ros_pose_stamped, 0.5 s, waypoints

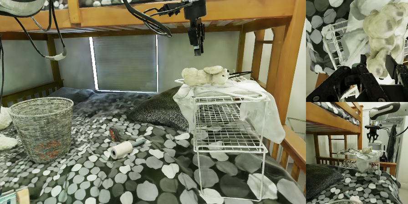R 723 27 521, 18 -1 -98, 86 49 15, 37. Camera 193 -470 560, 52 80 -30, 83 -55 -4
pose: {position: {x: 0.7233, y: 0.0271, z: 0.5207}, orientation: {x: 0.504, y: 0.859, z: 0.041, w: 0.078}}
gripper: {position: 0.0369}

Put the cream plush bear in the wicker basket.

pose: {position: {x: 0.7487, y: 0.0204, z: 0.5152}, orientation: {x: 0.515, y: 0.853, z: 0.052, w: 0.074}}
